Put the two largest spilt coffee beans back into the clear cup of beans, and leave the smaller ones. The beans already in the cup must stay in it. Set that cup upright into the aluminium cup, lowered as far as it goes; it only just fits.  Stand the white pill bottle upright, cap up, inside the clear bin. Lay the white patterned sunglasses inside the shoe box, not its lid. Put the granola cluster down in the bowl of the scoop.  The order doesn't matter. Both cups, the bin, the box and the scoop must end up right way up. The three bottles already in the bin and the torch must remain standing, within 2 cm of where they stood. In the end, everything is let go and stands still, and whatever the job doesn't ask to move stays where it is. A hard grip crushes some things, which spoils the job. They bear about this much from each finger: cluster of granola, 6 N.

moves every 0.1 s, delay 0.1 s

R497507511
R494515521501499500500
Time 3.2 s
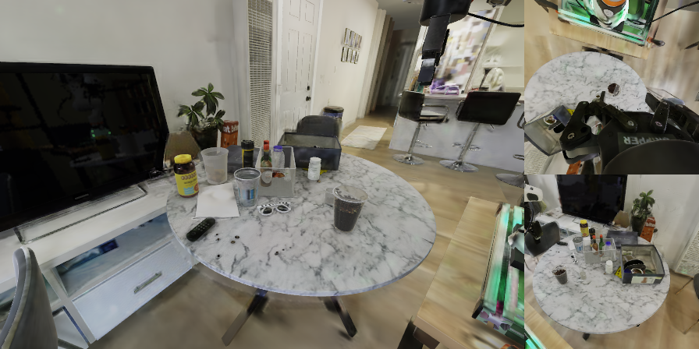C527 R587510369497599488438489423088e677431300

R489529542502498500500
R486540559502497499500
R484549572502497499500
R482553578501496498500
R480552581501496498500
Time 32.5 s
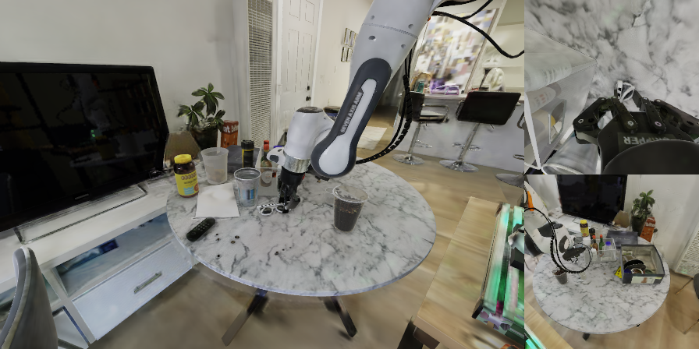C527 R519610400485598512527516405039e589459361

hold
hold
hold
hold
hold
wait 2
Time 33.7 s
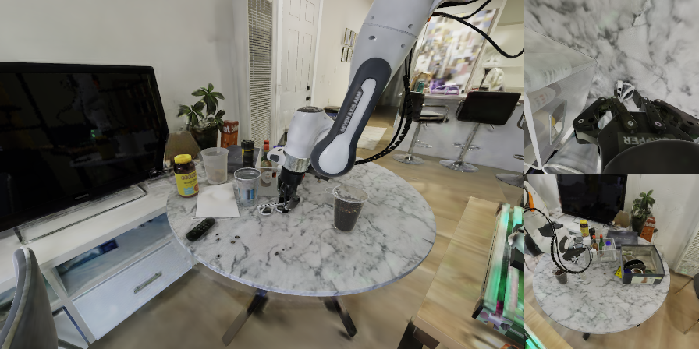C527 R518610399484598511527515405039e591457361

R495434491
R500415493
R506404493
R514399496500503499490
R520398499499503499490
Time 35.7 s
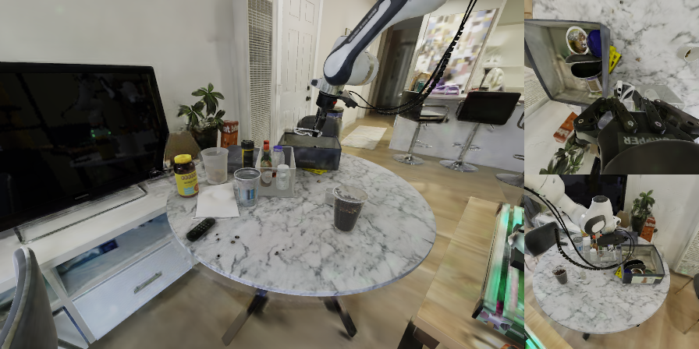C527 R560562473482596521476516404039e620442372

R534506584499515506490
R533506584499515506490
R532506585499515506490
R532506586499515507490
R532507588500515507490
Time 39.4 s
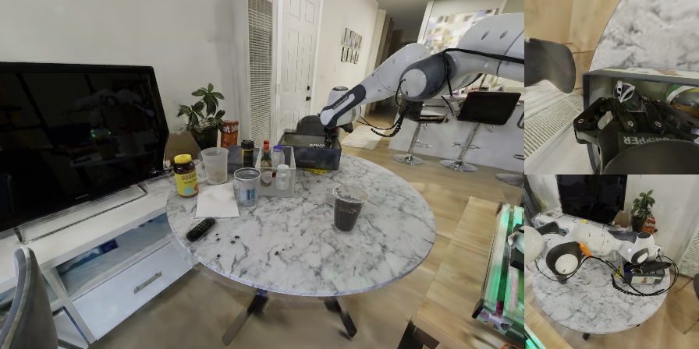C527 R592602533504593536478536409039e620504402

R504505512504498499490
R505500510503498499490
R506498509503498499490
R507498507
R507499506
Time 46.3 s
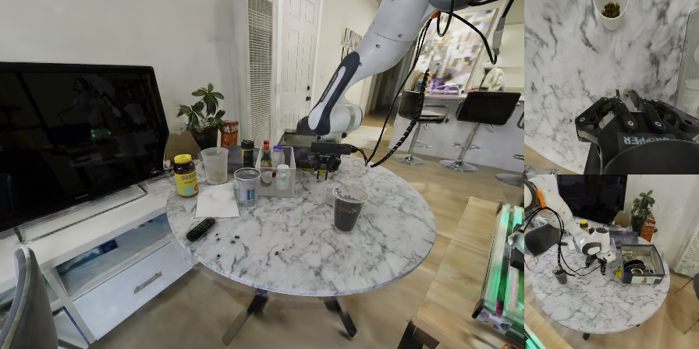C527 R565608451501600500404501528031e596461373

R495503506
R497500502
R498499499
R499497497
R500497497
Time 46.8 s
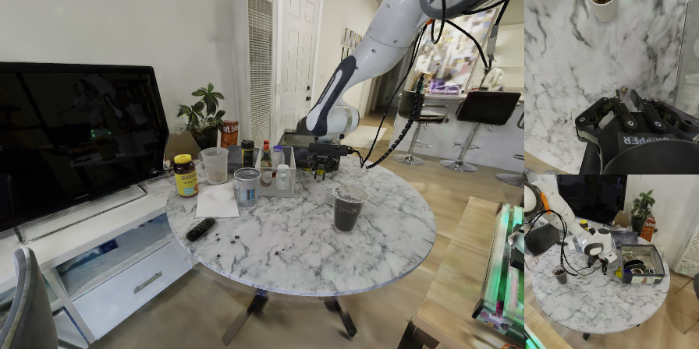C527 R564609453500600501404500528031e596464374

R501498497
R502498498
R501498498
R501497498
R501497499
R501497499
R501501499
R501504499500501500500
R502507499
R502510499500502500500
R502510499
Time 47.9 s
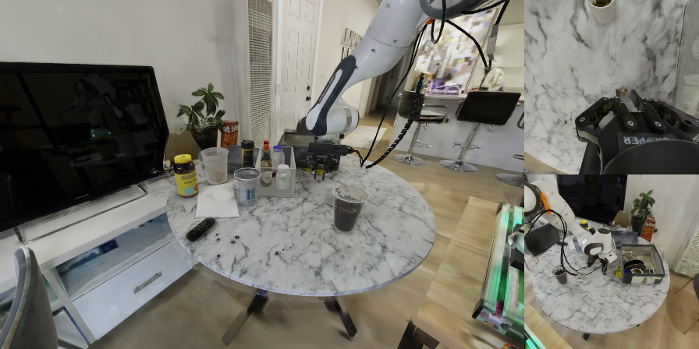C527 R564609453500600500404500529031e596464374

R502510499
R501509500
R501507501
R500506502
R500504503
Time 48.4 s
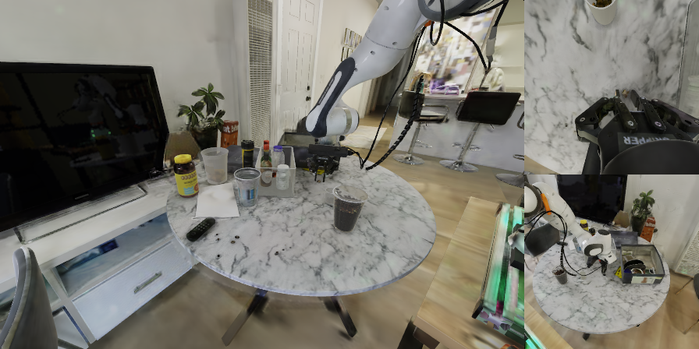C527 R564611452500600499405501530031e595464375

R499502504502500500486
R498501504502500500486
R498500504502500500489
R498500502
hold
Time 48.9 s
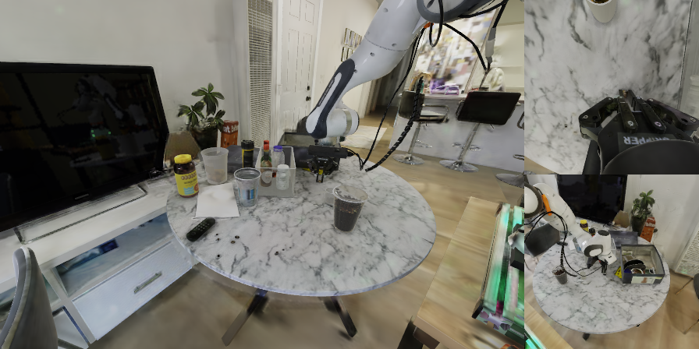C527 R564611453500600500405500530017e595465375

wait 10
R502500501
R502500501
R502500501
hold
hold
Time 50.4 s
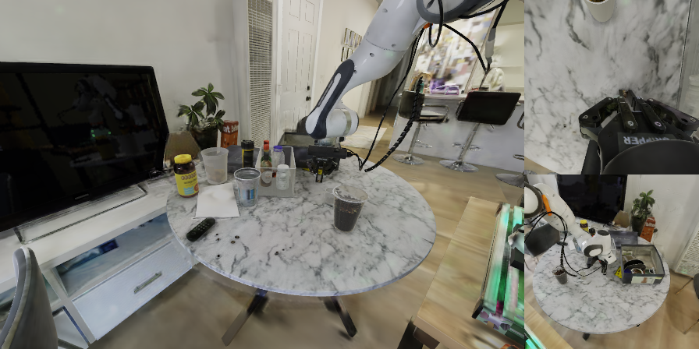C527 R564611453500600501405500530017e595465375

hold
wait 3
R500488499
R500476499
R500462488
R500449475
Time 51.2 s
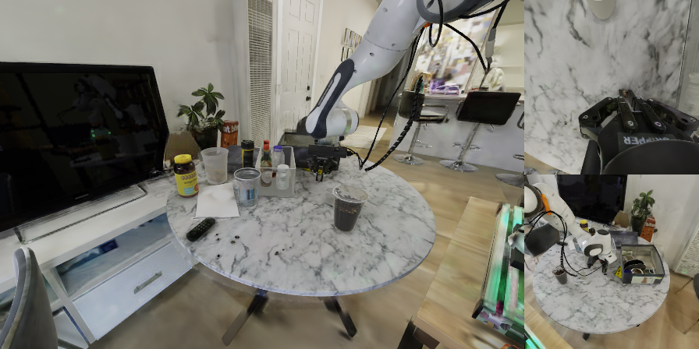C527 R563609455501600503405500530017e595463372

R502452452497500500500
R505458434496500500500
R508466422495501500500
R511472418496501500500
R512474420
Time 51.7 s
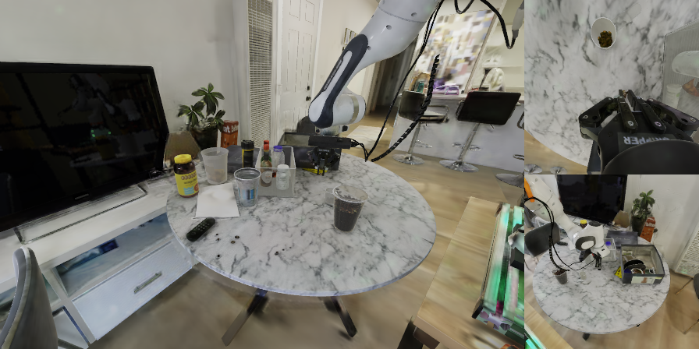C527 R562597439501600501405501530017e597451363

R512475422
R512483431
R511490441
R511502457
R510511471
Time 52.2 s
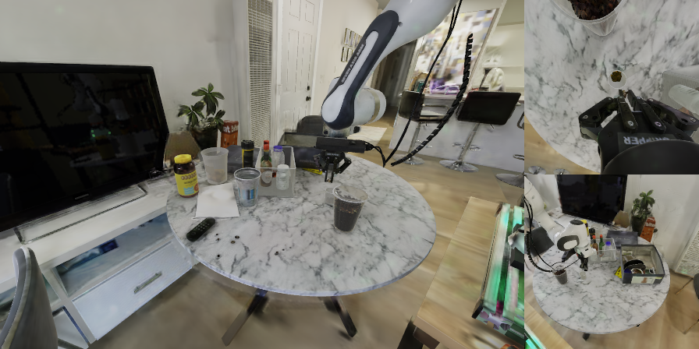C527 R563594418502600501405502530017e601442353

R508509481
R505505488
R503502492
R502500494
R502500494
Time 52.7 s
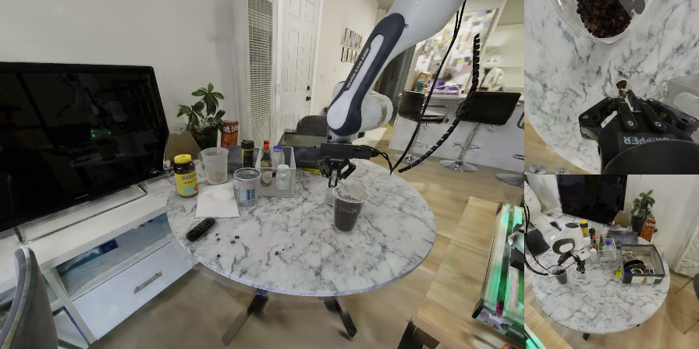C527 R565596414502600501405502530017e601442352

R502500494
R502500494
R502499496
R501497497
R500496498
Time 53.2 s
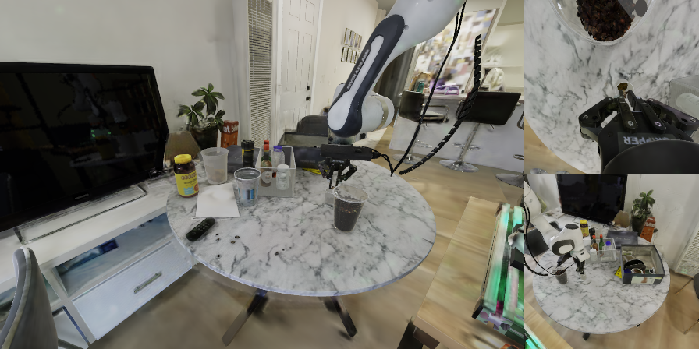C527 R565597413502600501405501531017e601442353

R499496499
R499497499
R500498499
hold
hold
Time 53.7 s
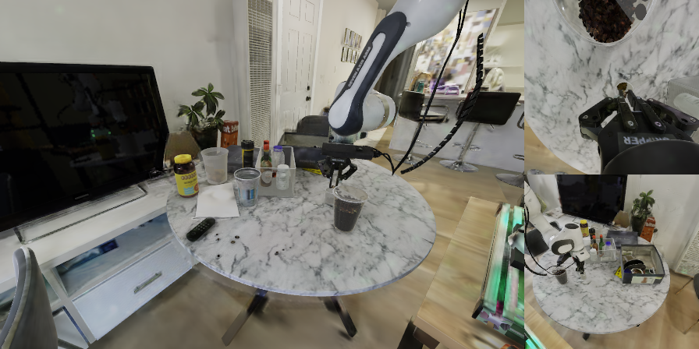C527 R565596413501600500405500531017e602441353

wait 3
R500504500
R499507500
R499510501
R499513502
R499513503
R499511504
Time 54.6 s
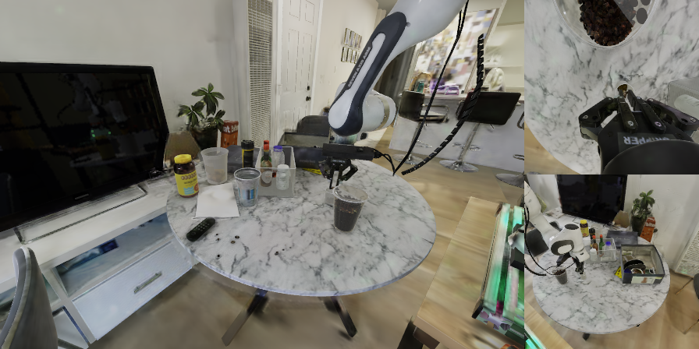C527 R565597412500600499405500531017e602441353

R498509505
R498508506
R498507506
R498507506
R498506505501500500506
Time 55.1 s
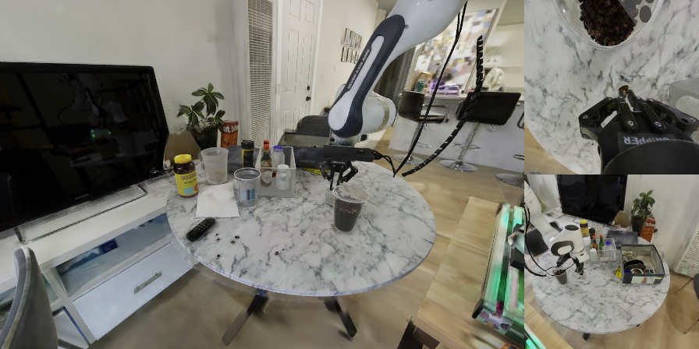C527 R566598412500600500405501531017e602442354

R497505505501499500506
R488495499501500500500
R479486492
R458482477500502500500
R441481463500504499500
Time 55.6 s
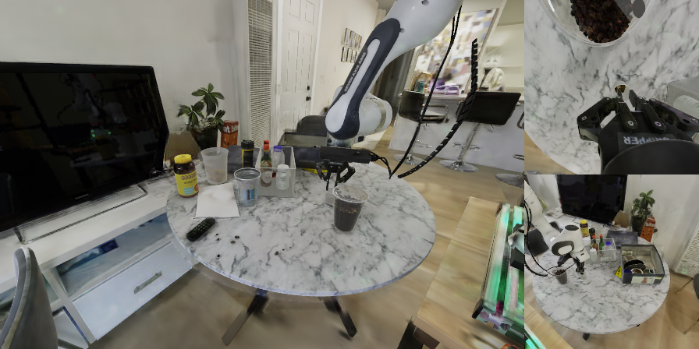C527 R560598412499600501405499530023e599443352

R429484453499504499500
R424488449499504498500
R426494451499504497500
R427499456499504496500
R428504459500505496510
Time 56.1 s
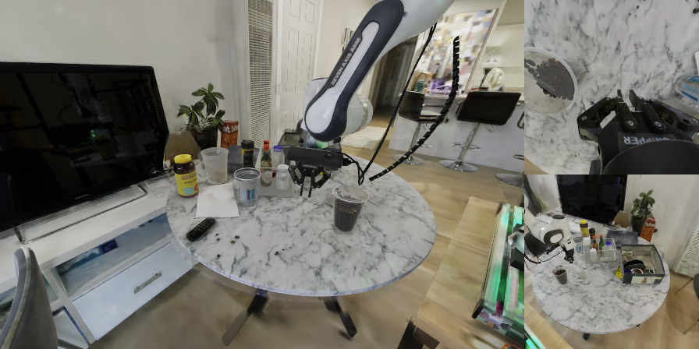C527 R531594392497600500406497534023e593445342

R426507461500505496510
R425510460501505496508
R424511460501504496500
R423514460501504496500
R422517461501504495500
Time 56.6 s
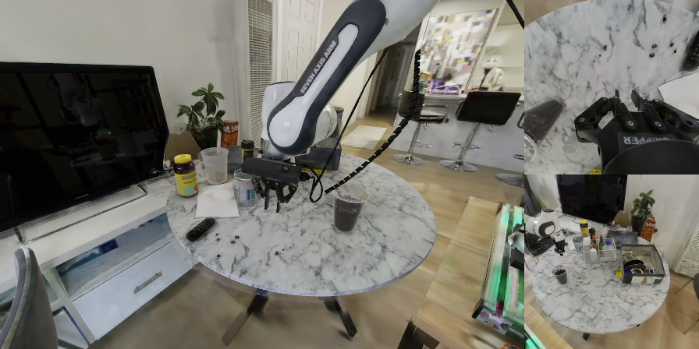C527 R502597375497600499407497538034e583456334

R433522468502504495500
R442527475502504496500
R464530487503503496500
R480529497503503496500
R492518503503502496500
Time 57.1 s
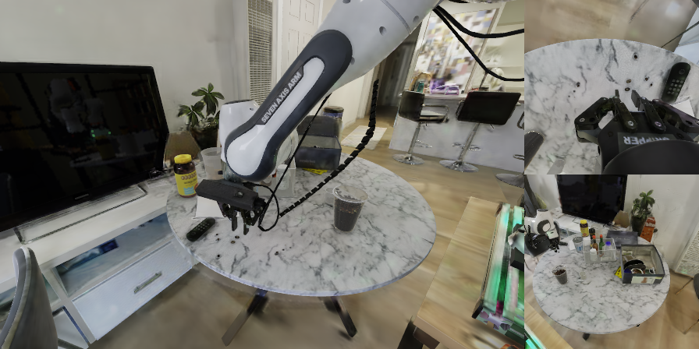C527 R483609364498600499409499540034e573471330

R496507504502502497500
R497497504502502497500
R498492503501502498500
R499491503501501498500
R501492502501501497500
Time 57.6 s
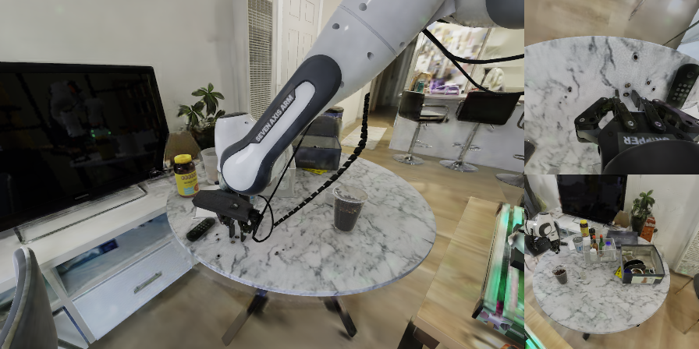C527 R482611364498600499409498541034e572475330

R502493502501501497500
R502494501
R502496501
R502498500
R502498499
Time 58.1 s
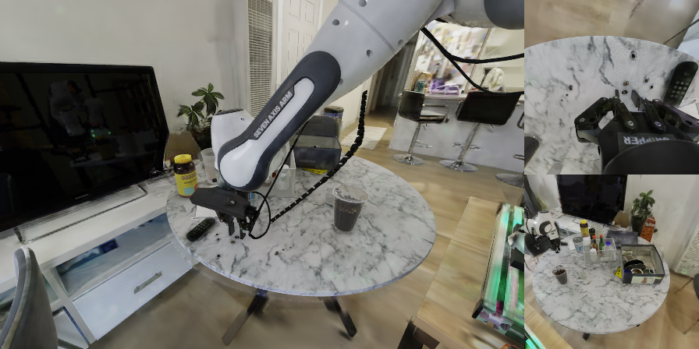C527 R482610365500600500409500542034e572475330

R502499498
R502499498
R502499498
R502499499
R502499499
R502499499
R502499500
R502499500
R502500500
R502500499
hold
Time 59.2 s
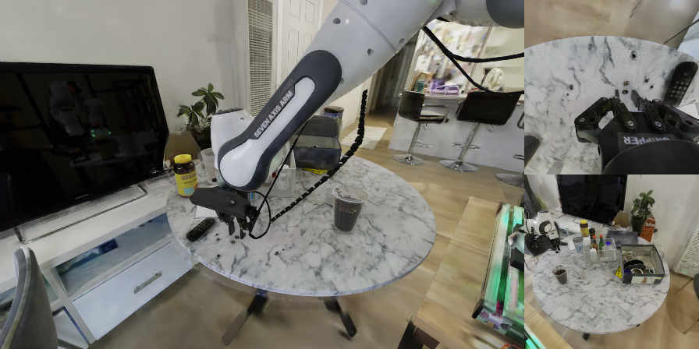C527 R482609365501600500409501542034e572475330

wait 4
R499503501
R498505502
R497508502
R497510502
R496510502
R496510502
R496509502
R495509502
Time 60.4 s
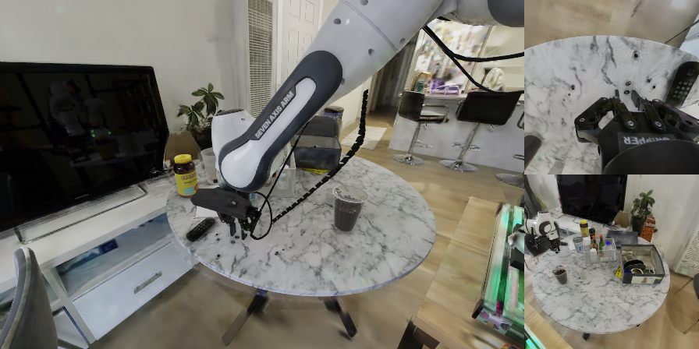C527 R483610364501600500409501542034e572475330

R495508502
R494507502
R493506502500500501467
R493503502500500502467
R494502502500500502470
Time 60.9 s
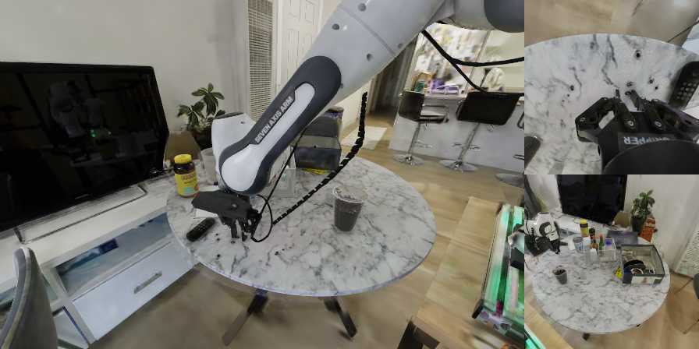C527 R483612364502600501409501541021e571476330

R495501502500500501480
R497500501500500501489
R499500499499500500490
R500500499499500500490
hold
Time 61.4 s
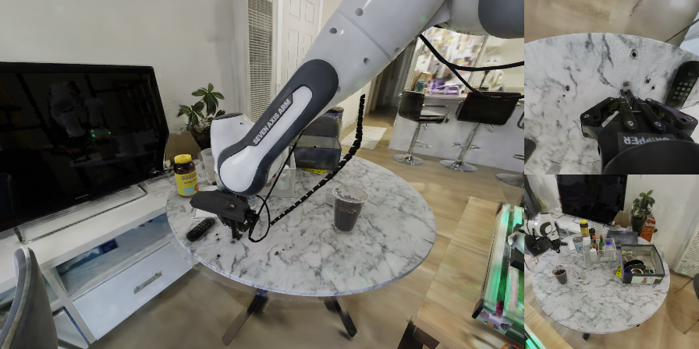C527 R481612365501600501409500541011e571477330

hold
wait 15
R505487499500501500490
R509474500500502500490
R532461504500504500490
R556450508500506500490
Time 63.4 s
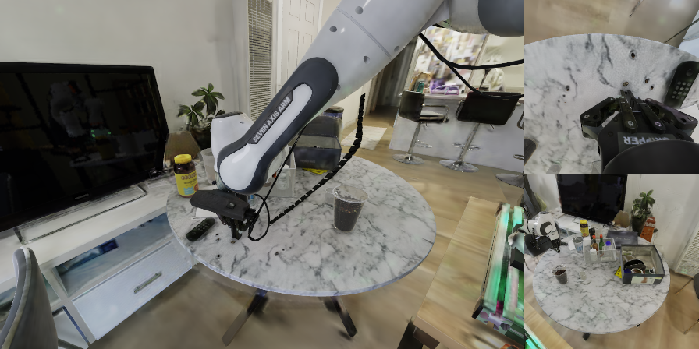C527 R482610365500600500409500542011e573473331

R578446511501507499490
R592446512501507500490
R599448510501506501490
R602451508501506501490
R603452506501506502490
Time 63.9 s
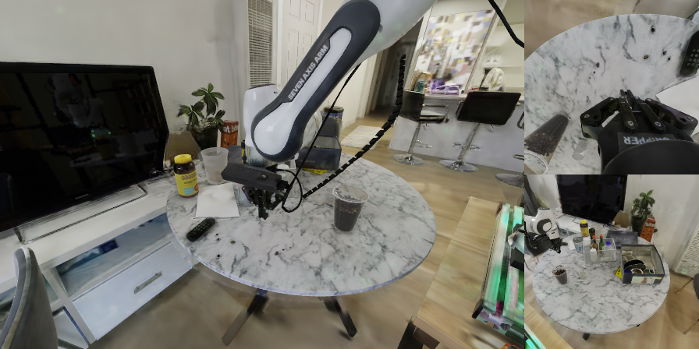C527 R507595373502600499413502550011e585453331

R602452506502506502490
R601453505502506502490
R599453504502505502490
R597454502501506503490
R595455500500507503490
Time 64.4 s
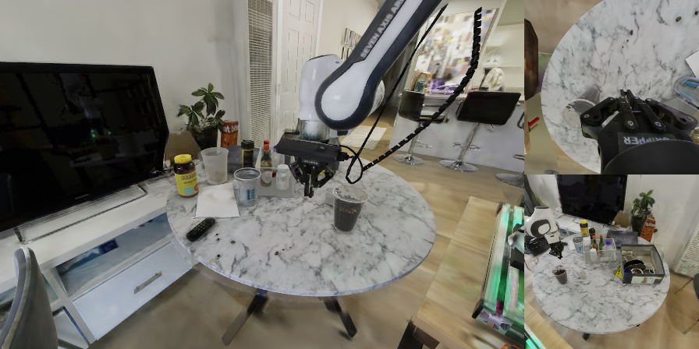C527 R541581380504600501417503556011e608433334

R584462496499507504490
R573469492499507505490
R553488488498506505490
R538505488498505505490
R521521490499505504490
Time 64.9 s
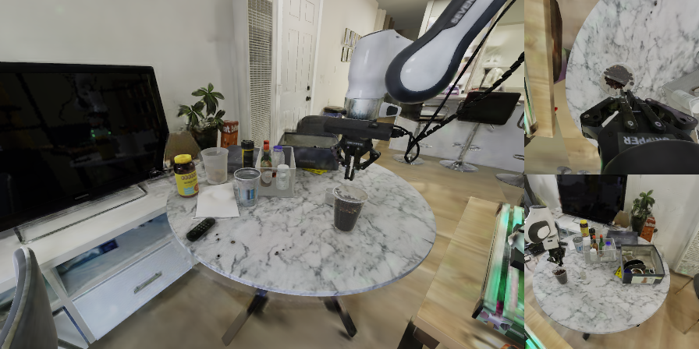C527 R567572383503600500421502561011e631424339

R511531493501503503490
R505526496
R502519499
R500511500
R498505500
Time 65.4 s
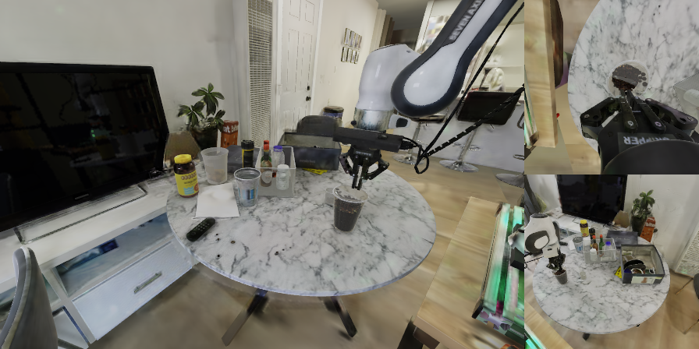C527 R570579381502600499423502564011e629424339

R497502500
R497501499
R498502499
R500502499
R502502499
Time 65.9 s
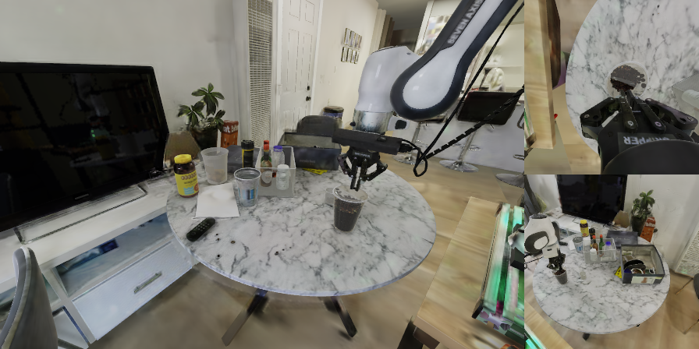C527 R569580381500600501423500563011e627425339

R503501500
R502500500
hold
hold
hold
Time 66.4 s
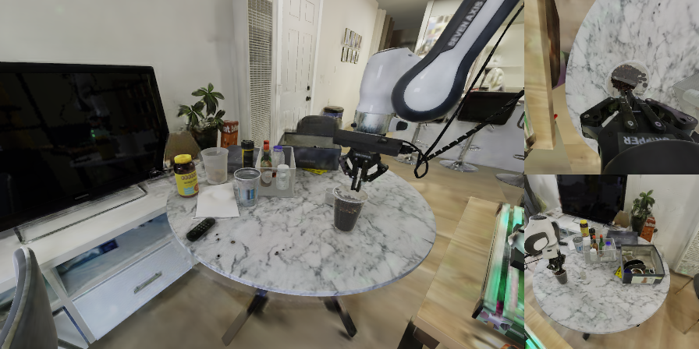C527 R569580381500600501423500564011e626425339

hold
R499504499
R499509500
R499513500
R499517500
R499514500
R499510501
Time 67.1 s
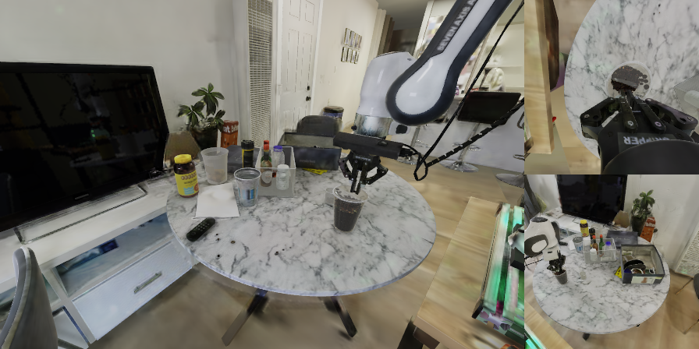C527 R569583381499600500423499564011e624426338

R499506503
R498503503
R497501503500501499514
R497500503500501499507
R496486503500503499507
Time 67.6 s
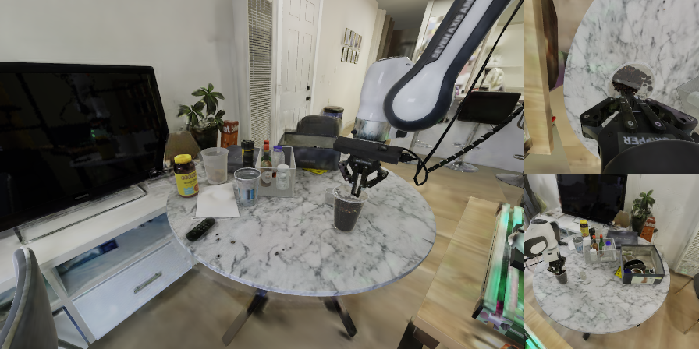C527 R570584381500600501423500563020e622426338

R496473502500505499500
R485460497499509499500
R473450490497512501500
R451465482497514501500
R436485479498515501500
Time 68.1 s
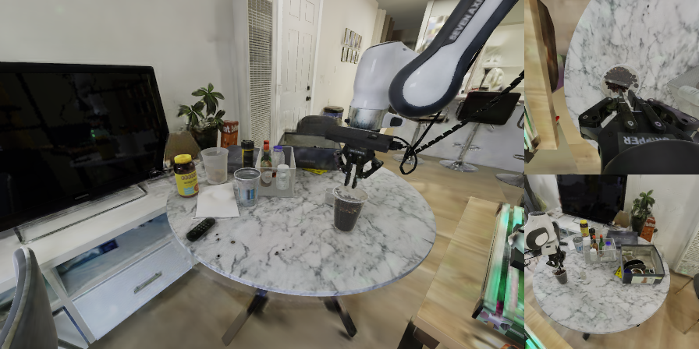C527 R562574382499600502429498570018e625425337

R425509476498514499500
R420528477499514496500
R418540481501513494515
R416546485502513493515
R414546487501513494513
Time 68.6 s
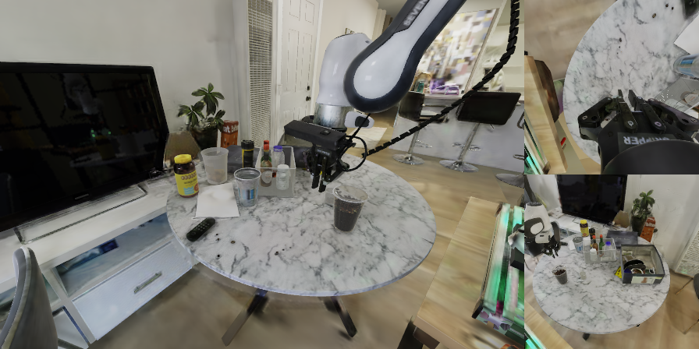C527 R533578371497600499441498581030e609432331

R413544487501514495500
R411542488500514496500
R411540489500514497500
R410539489500514497500
R410540489500515498500
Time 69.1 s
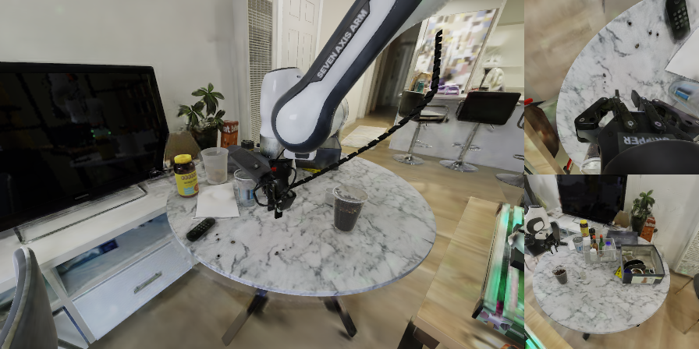C527 R502592363499600501454499589033e585452324

R421541492499514498500
R432541494499513498500
R454538500500509498500
R471533503500506498500
R484520504500504499500
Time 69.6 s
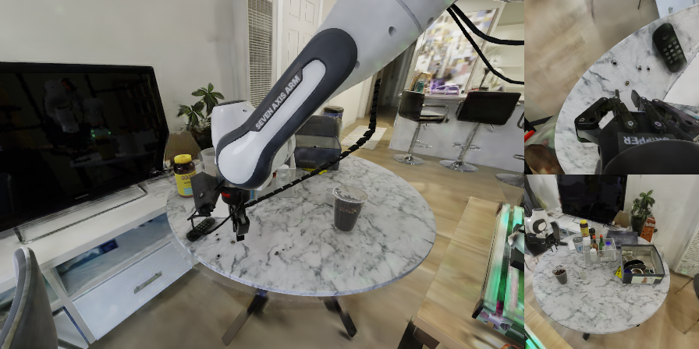C527 R482607359500600501465499594033e573472323

R490508504499503499500
R492498503499503499500
R493493502499503500500
R494493501499503499500
R496494500499503499500
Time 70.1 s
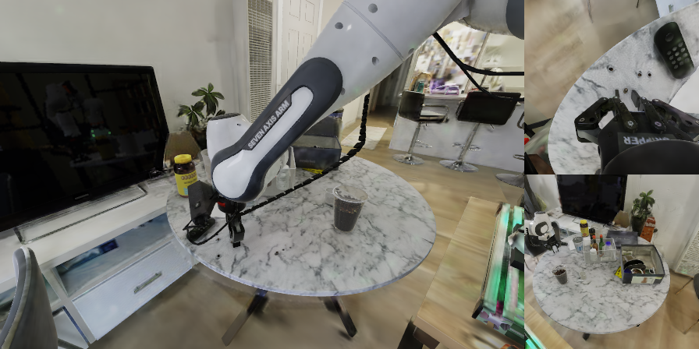C527 R480611360500600501466499594033e571477323

R497495501
R499497502
hold
hold
hold
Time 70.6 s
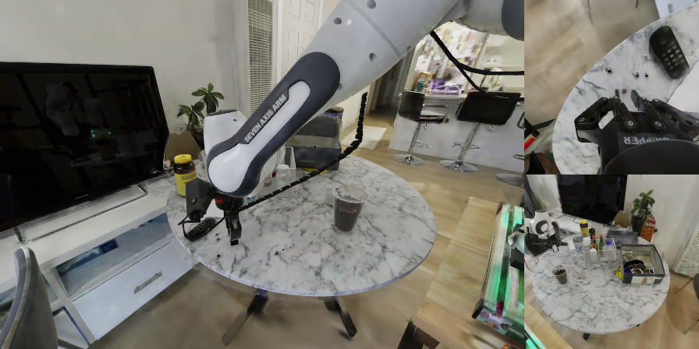C527 R479609360501600500468500595033e571478324

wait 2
R500503500
R500506500
R500508500
R499509500
R498507500
R497504500
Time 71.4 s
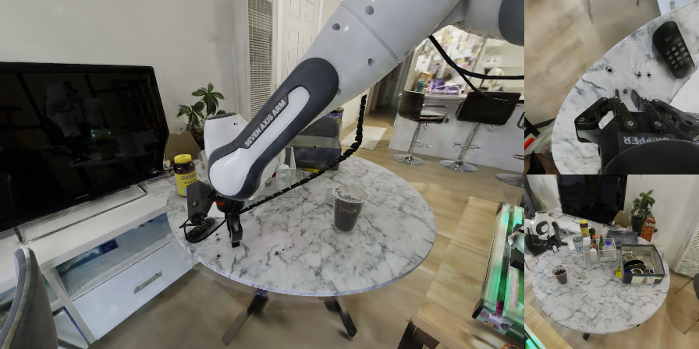C527 R480611360502600500468500595033e570479324

R497502500
R497500501
R497500501
R498500501
R499501501500499501467
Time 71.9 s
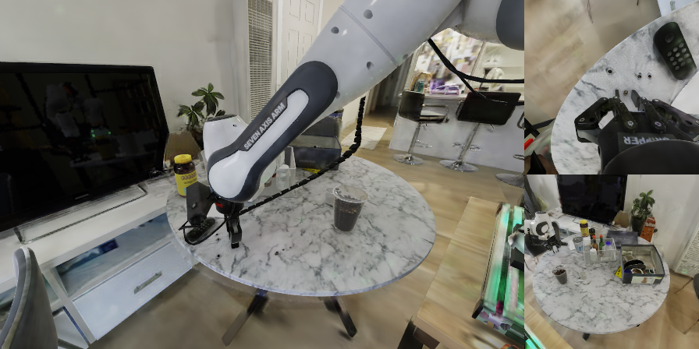C527 R479612360501600500468500595033e570479324

R499501501500499501467
R499501501500499501470
R499501501500499500480
R500501500500499500490
R500501500500499500493
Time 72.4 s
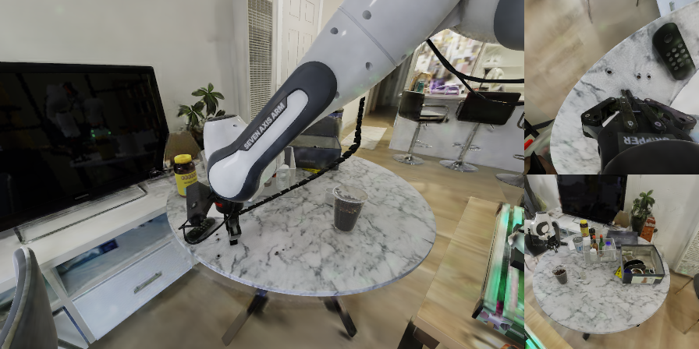C527 R479612360501600500468500595008e570479324

R500501500500499500493
R500501500500499500493
hold
hold
hold
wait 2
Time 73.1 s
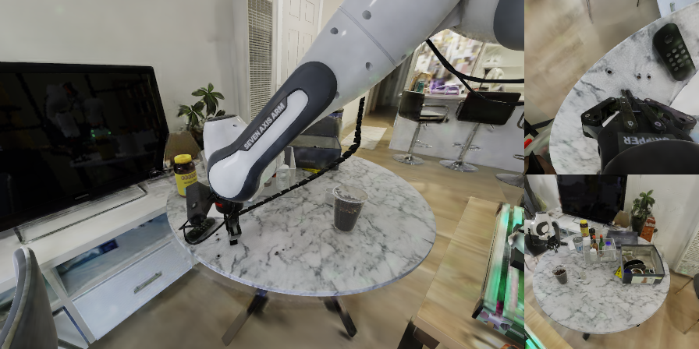C527 R479612360501600500467500594008e570478325

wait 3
R505487501500498500493
R509474502500496500493
R533461507500493500493
R557449512500491500493
R582445514499489499493
R599444513499489499493
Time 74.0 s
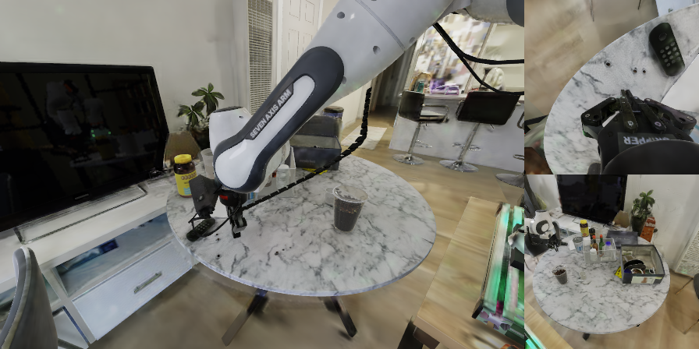C527 R485605365500600502458498591008e574470326

R609445509498488498493
R613447506498488498493
R614448503498488499493
R613450502498488499493
R612451500497488500493
